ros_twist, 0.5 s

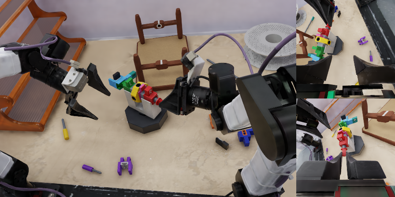R 257 -79 124, 40 90 -17, 77 -43 -47, 12. L 224 97 152, -12 -83 -55, -93 29 -23, 77. Camera -250 -196 701, 65 21 -73, 14 -98 -16

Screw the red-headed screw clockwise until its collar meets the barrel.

right_twist: {linear: {x: 0.003, y: -0.005, z: -0.001}, angular: {x: 0.35, y: 0.62, z: 0.00}}
right_gripper: {position: 0.000}
left_twist: {linear: {x: 0.000, y: 0.000, z: 0.000}, angular: {x: 0.00, y: 0.00, z: 0.00}}
left_gripper: {position: 0.077}
